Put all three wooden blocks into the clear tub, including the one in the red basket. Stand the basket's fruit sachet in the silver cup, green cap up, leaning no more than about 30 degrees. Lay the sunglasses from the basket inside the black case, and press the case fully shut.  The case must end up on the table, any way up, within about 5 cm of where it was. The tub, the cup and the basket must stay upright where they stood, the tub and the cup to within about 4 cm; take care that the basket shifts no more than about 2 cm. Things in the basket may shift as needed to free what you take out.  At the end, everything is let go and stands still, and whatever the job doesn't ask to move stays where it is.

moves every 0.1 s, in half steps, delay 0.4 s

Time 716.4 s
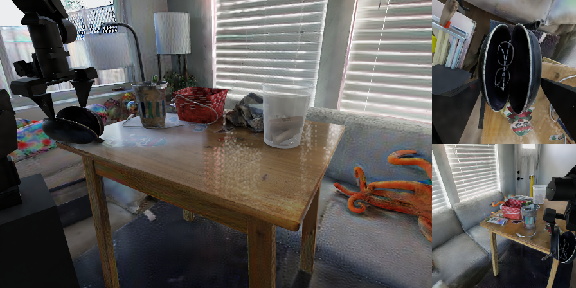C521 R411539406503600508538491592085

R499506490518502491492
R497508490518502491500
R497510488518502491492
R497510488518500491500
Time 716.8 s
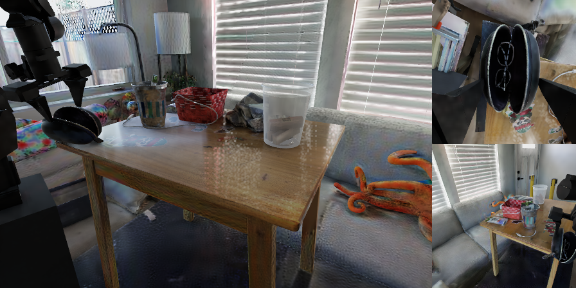C521 R410538404507598519538479590075

R499510488518500491491
R499508488516500493500
R499506490514502495495
R499506490512502495496
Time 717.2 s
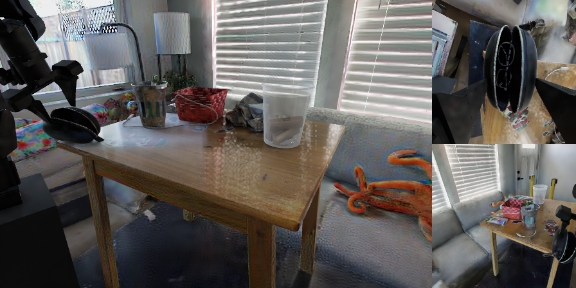C521 R409539402513593534537464586066

R498504494508500496491
R500502496502500498491
R500504498498500500491
R502502498498500500491
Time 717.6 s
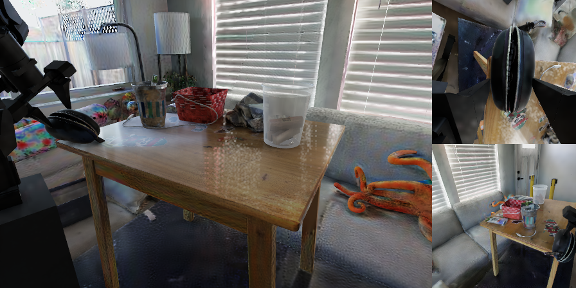C521 R409540401518588544535452581057

R500502498498500500491
R500504496498500500491
R500506496498500500493
R500508494
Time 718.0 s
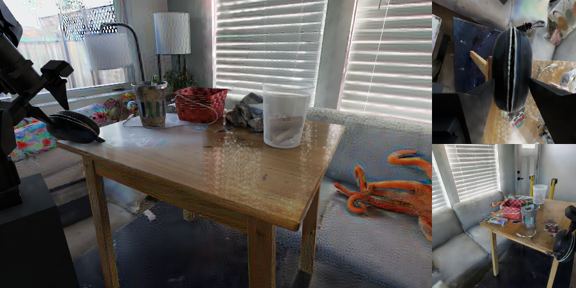C521 R409540400520586547535449579047

R502506494
R502506494
R500506496498500500506
R500506496
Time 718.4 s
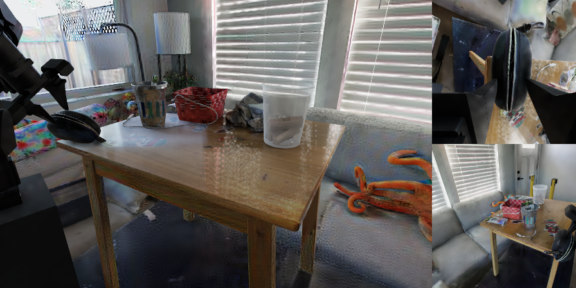C521 R409539401520586547535449578040

R500508494
R500508494
R500506496
R500506496
R500506496
R500506496
R500508494
R500504496496500500514
R498500498496498500510
R496488492498498500515
R495474488500500500506
R491458480500500502514
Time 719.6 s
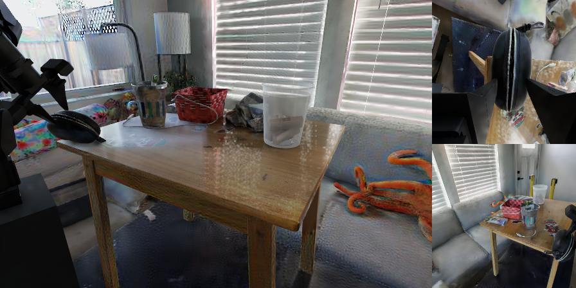C521 R409539401520586548535448578042

R489442477
R493428478500500500505
R495416480
R495426484
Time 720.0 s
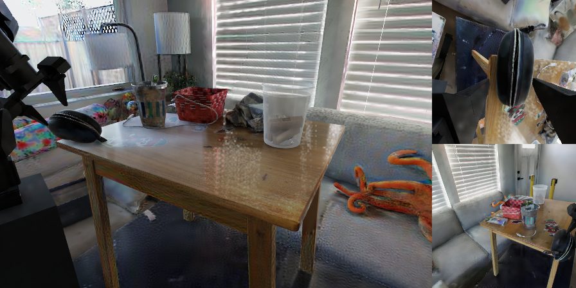C521 R408536398519587546534450580062

R497444486
R500472494
R500490498
hold
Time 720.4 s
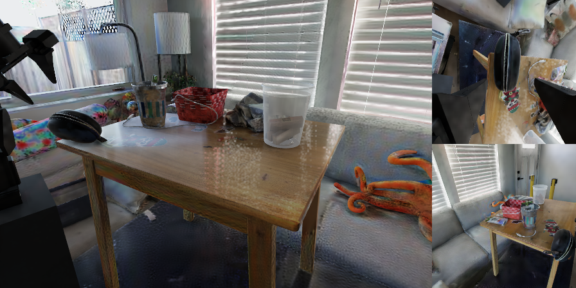C521 R406522394519587546534450580067

hold
hold
hold
hold
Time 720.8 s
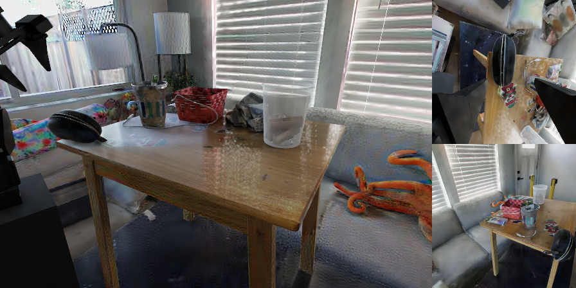C521 R406517393519587546534450580067

hold
hold
hold
hold
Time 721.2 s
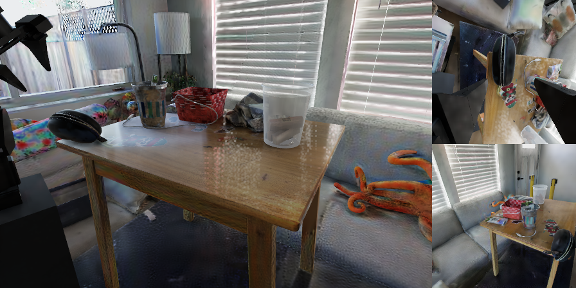C521 R406516393519587546534450580067

hold
hold
hold
hold
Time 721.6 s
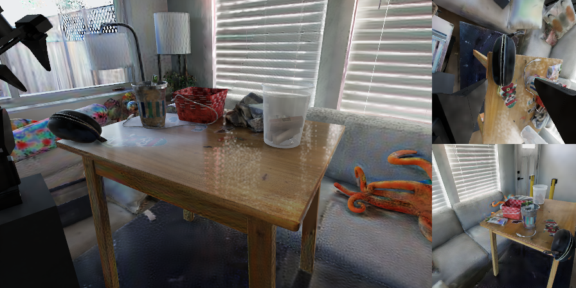C521 R406516393519587546534450580067

done
